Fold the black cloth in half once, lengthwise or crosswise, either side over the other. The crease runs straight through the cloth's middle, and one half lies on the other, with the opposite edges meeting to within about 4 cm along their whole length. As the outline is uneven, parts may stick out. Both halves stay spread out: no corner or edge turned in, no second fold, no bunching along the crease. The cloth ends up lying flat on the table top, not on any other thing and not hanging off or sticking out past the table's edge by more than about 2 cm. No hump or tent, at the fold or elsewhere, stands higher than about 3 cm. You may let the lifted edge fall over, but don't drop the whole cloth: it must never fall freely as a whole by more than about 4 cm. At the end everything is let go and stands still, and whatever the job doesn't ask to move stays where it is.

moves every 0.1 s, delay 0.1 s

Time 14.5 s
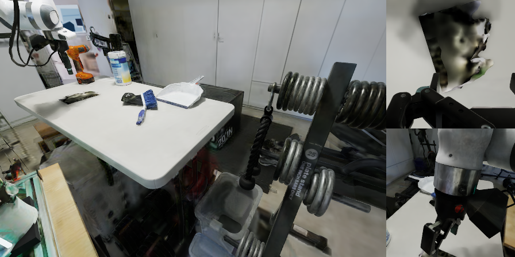C532 R327560487487598516438479576088e367473363

done
